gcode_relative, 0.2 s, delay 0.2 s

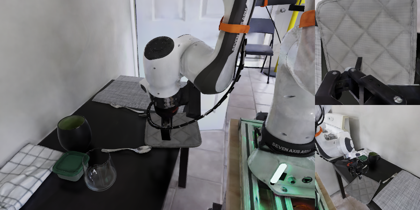R 331 -58 58, 2 -36 -93, -17 92 -35, 84. Camera 182 508 511, 27 -81 -52, -95 -31 -2

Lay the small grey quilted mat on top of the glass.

G91 G1 X-19.6 Y4.8 Z-3.3 A-4.1 B-0.5 C-1.5 S84.4
